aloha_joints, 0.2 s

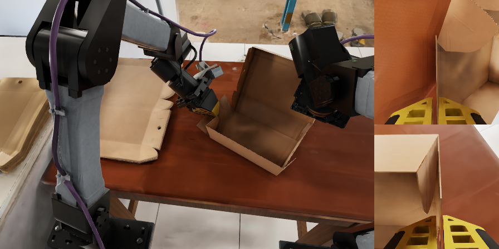R joints 20 74 43 -31 30 40, 301 -206 103, 56 -32 -76, -47 -88 3, 2. L joints -13 122 77 -50 48 14, 322 27 28, -22 -71 -66, -33 -59 74, 1. Camera -84 -4 542, 57 15 -81, 15 -99 -8
[-0.233, 2.123, 1.346, -0.874, 0.842, 0.245, 0.01, 0.356, 1.284, 0.752, -0.541, 0.521, 0.703, 0.02]

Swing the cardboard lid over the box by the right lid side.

[-0.233, 2.105, 1.320, -0.828, 0.839, 0.179, 0.00, 0.548, 1.150, 0.573, -0.399, 0.819, 0.809, 0.00]
